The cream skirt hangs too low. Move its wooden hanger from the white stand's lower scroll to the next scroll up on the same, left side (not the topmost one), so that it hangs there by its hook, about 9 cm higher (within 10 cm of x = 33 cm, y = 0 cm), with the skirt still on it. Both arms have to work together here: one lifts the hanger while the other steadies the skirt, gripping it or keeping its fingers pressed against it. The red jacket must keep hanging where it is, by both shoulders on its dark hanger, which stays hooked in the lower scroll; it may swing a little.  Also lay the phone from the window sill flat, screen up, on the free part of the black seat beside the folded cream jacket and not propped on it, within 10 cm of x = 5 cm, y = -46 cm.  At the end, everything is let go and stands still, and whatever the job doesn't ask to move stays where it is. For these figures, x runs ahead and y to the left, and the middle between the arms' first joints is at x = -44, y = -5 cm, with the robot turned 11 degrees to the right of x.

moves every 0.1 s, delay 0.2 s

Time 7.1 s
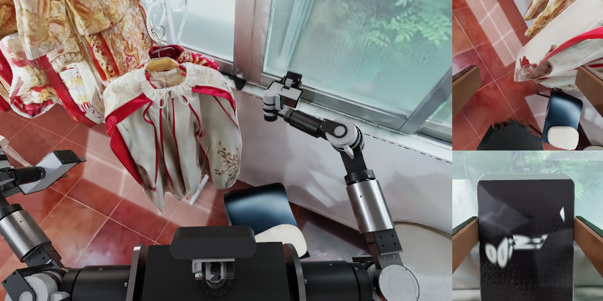C556 R584720498544517588589500455072e601672374 L380699366501581558579463549075e315689339

hold
R498494497
R497488494
R493481480
R489476467
R487474464
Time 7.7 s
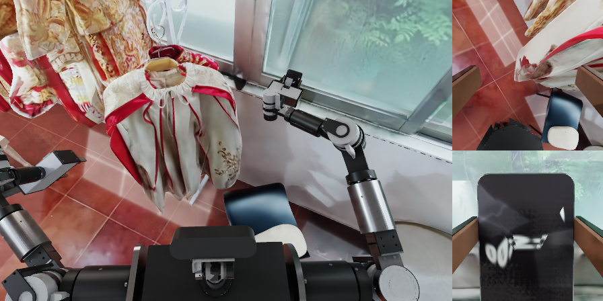C556 R583717495545517588589500455072e601668373 L380699366501581558579463549075e315689339

R487474464
R488474464
R488474464
R487474464
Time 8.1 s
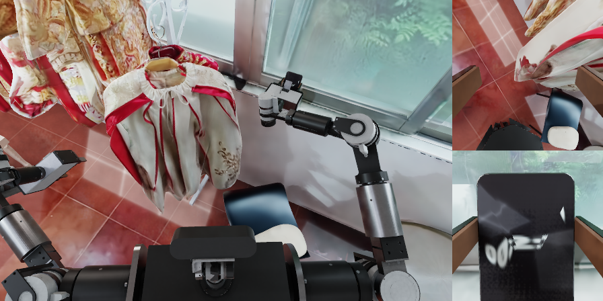C556 R578706479545517588589500455072e604655367 L380699366501581558579463549075e315689339

R487475464
R488475464
R488474464
R493485480
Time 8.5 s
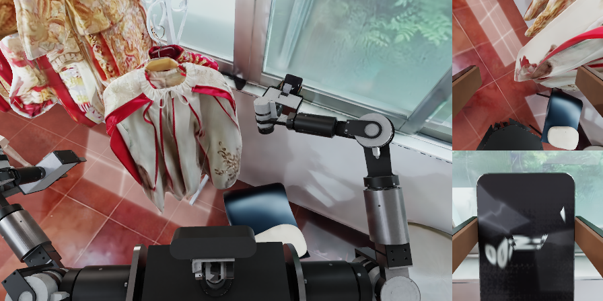C556 R573696462545517588589500455072e604644361 L380699366501581558579463549075e315689339

R498496497
hold
hold
R499507502498499500500e501503502
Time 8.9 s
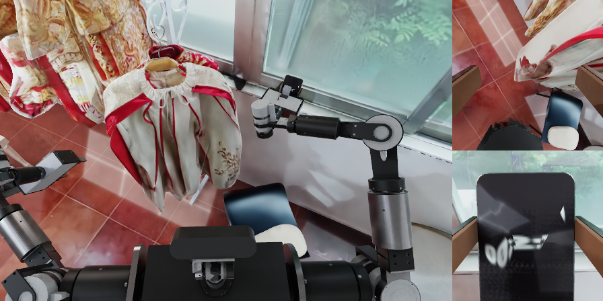C556 R571691455544517588589500455072e604639357 L380699366501581558579463549075e315689339

R497528509493498500500e502513510
R495556516486496500500e504527519
R493583520481494500500e506539526
R492605520477493501500e506552530
R491624515474491502500e508564531
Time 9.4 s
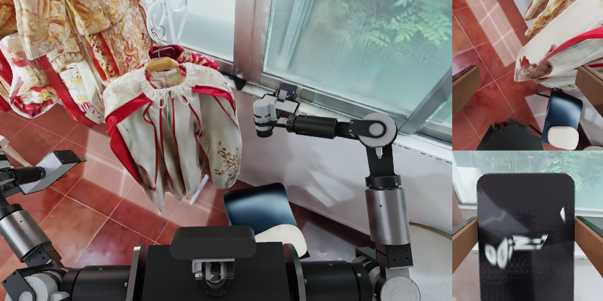C556 R568709460540530587592493461072e606648363 L380699366501581558579463549075e315689339

R491638506473489503500e510573528
R491648495473488504500e510581523
R493652484475488505500e510587516
R497651472477488505500e511590507
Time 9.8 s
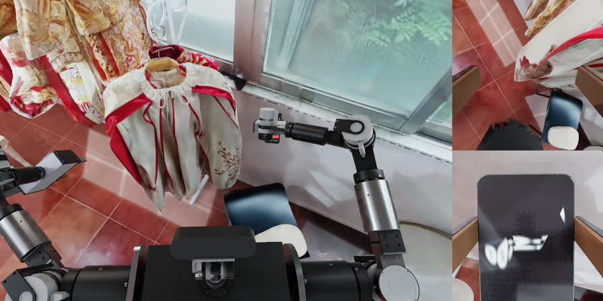C556 R563765466525563573597483482072e609676374 L380699366501581558579463549075e315689339

R500646461479488506500e511589498
R504637453482490507500e511585490
R509624448485491506500e509579483
R511609445488492505500e508570479
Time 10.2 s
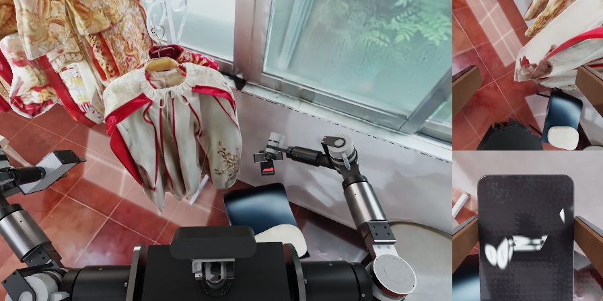C556 R562829453506586551599489506072e613714377 L380699366501581558579463549075e315689339

R513592447492494503500e507560477
R513573454494496502500e506548478
R511552464495497502500e504534483
R507529478497498501500e503518490
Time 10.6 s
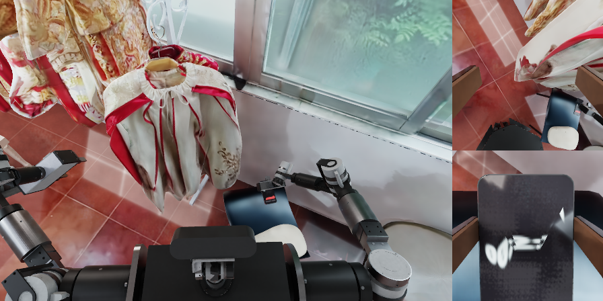C556 R567874431495593537598498519072e617742369 L380699366501581558579463549075e315689339

R503510492e501506496
hold
hold
hold
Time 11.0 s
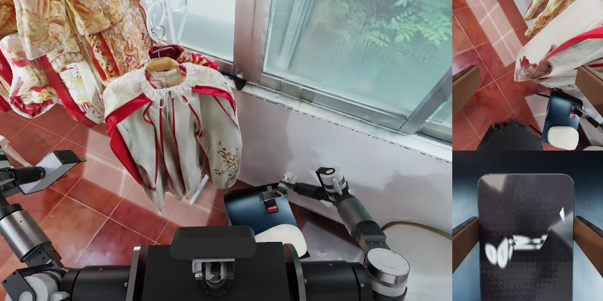C556 R569885423493594533598500521072e618750365 L380699366501581558579463549075e315689339

hold
R500501500
R500502500
R500502500
R500502500
R499503500
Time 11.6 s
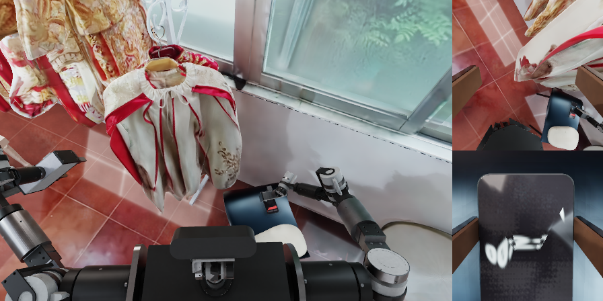C556 R569885423493594533598500521072e618750364 L380699366501581558579463549075e315689339

R499503500501500500500
R500502500
R500502500
R500502500
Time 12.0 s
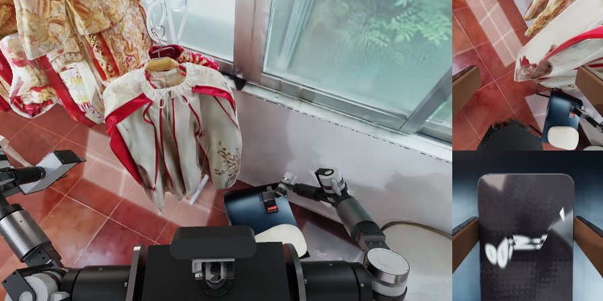C556 R569886423493594534598500521072e617751364 L380699366501581558579463549075e315689339

R500502500
R500503500
R500503499
R500502499
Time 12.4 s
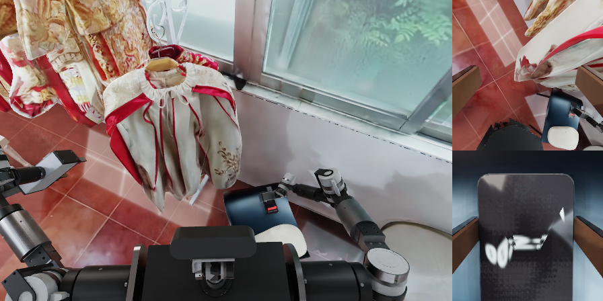C556 R569887424493594534598500521072e617752364 L380699366501581558579463549075e315689339

R500502500
R500502500
R500502500
hold
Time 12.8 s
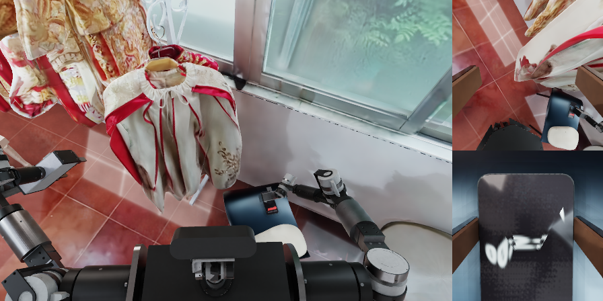C556 R569888423493594534598500521072e617753363 L380699366501581558579463549075e315689339

hold
R500500500
hold
hold
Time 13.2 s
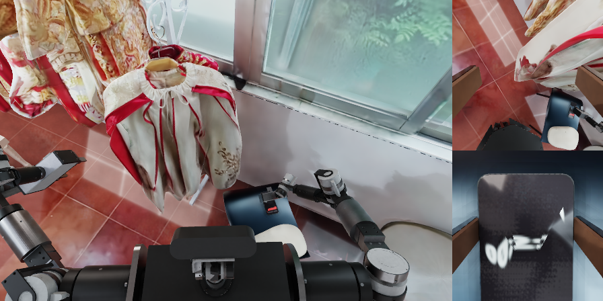C556 R569888423493594534598500521072e617753363 L380699366501581558579463549075e315689339

R500500500500500500514
hold
R500499500
R500498500
R500494500
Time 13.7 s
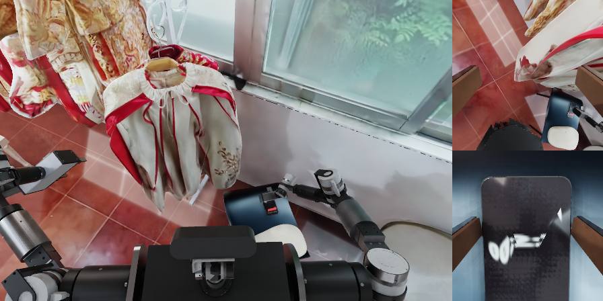C556 R569888423493594534598500521074e617752363 L380699366501581558579463549075e315689339

R500490500
R500480501
R500472501
R498460504503497502500
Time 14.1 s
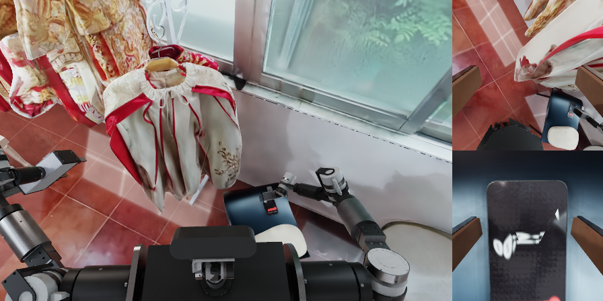C556 R569884423493594534598500521074e619749365 L380699366501581558579463549075e315689339

R495450506505495504500
R494447510507493506500
R491448513510491508500
R491448512510491509500
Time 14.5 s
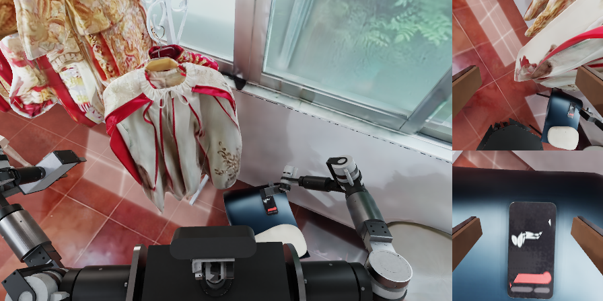C556 R567865424486591538596503527074e628735370 L380699366501581558579463549075e315689339

R490448512510491509500
R491448512510491508500
R491448511510490508500
R490448512510491509500
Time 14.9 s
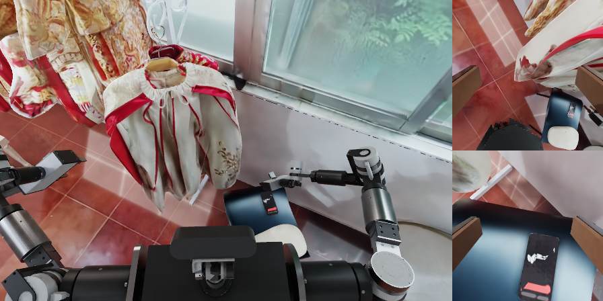C556 R562842429468582548590511542074e642722370 L380699366501581558579463549075e315689339

R490449512510491509500
R491449512511491508500
R491449512510491508500
R491449511510491509500
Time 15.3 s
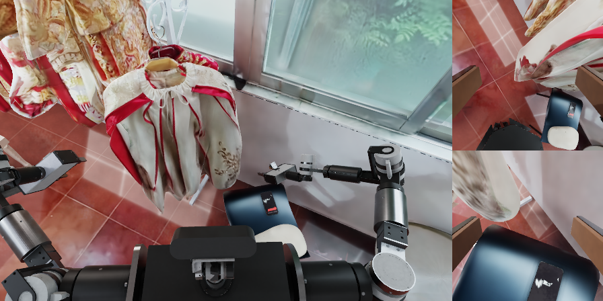C556 R557819434449568553581516557074e653714367 L380699366501581558579463549075e315689339

R491448511510491508500
R491449511510491508500
R491449512510491508500
R491449512510491509500
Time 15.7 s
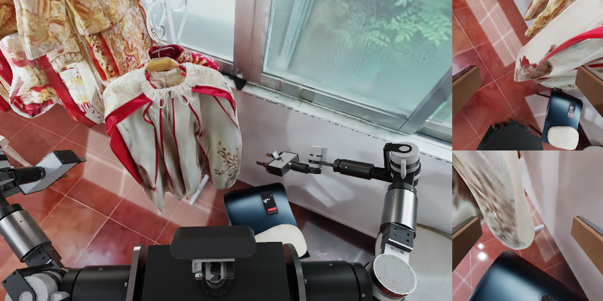C556 R552796439433551554569517571074e660706364 L380699366501581558579463549075e315689339

R490448512510491509500
R490449511510491508500
R490449511510491508500
R490449511510491508500
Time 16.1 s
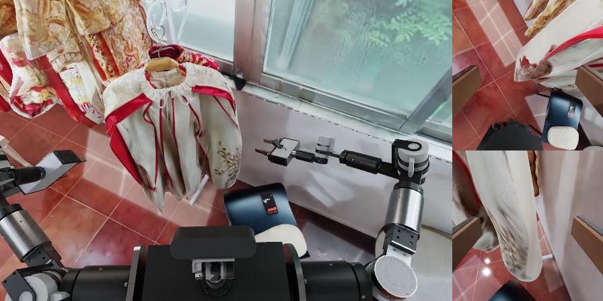C556 R547773444419532549555514582074e661700363 L380699366501581558579463549075e315689339

R490449511510491508500
R490449511510491509500
R490449511510490509500
R492460509508493506500
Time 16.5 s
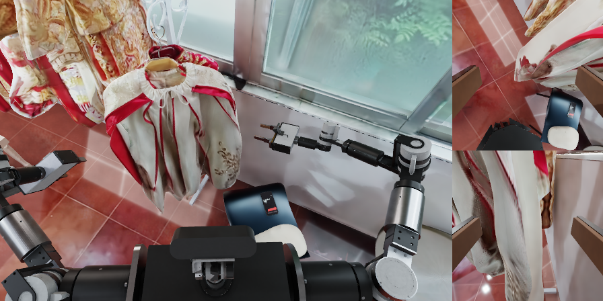C556 R542750448409513540541507591074e659696365 L380699366501581558579463549075e315689339

R493470507506495505500
R496484503503497503500
R500498502
hold
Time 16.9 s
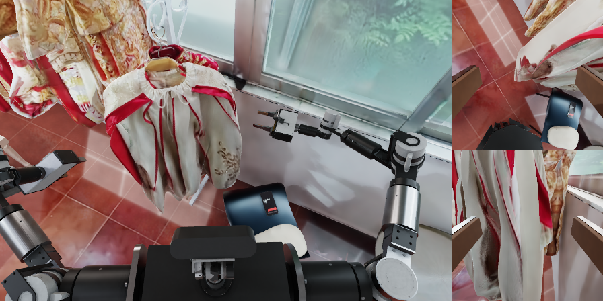C556 R539734451405500530530500595074e655696367 L380699366501581558579463549075e315689339

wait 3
L509493506503500503500
L518486512506499505500
L528478519510499508500
L535473524513499511500
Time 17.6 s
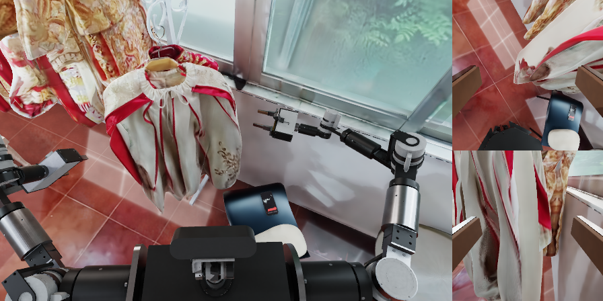C556 R539734451405500530530500595074e654696367 L382697368499579561580464549075e319685342

L537471524513499511500
L537471524513499511500
L537472524513499511500e547469515
L537471524512499511500e546472511
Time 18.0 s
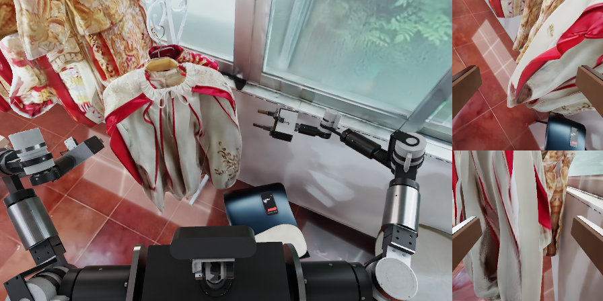C556 R539734451405500530530500595074e654696367 L397685379485565574584469544075e336669351

L538472524512500511500
L537472524513499511500
L536471524513499511500
L537471524513499511500
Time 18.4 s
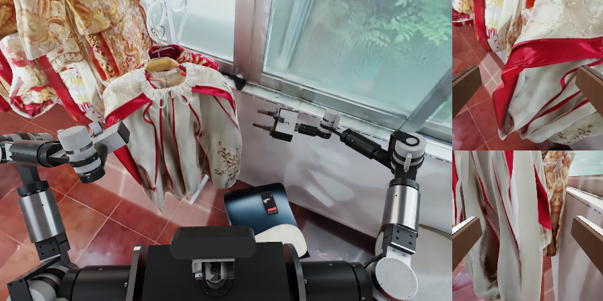C556 R539734451405500530530500595074e654696367 L413672391474546585588475540075e356656355

L537471523513499511500
L537471523513499511500
L536472524513498511500
L536472523512498511500
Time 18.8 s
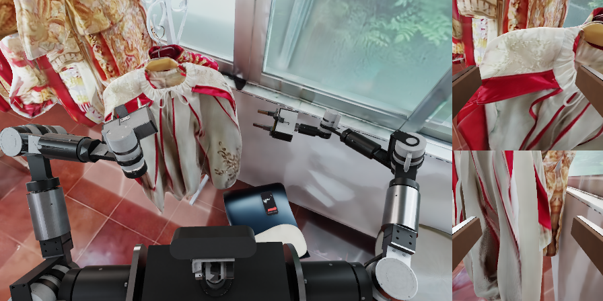C556 R539734451405500530530500595074e654696367 L429659402467524591591483537075e373645354

L537471523512499511500
L537471523513499511500
L537472523513499511500
L537472523513499511500
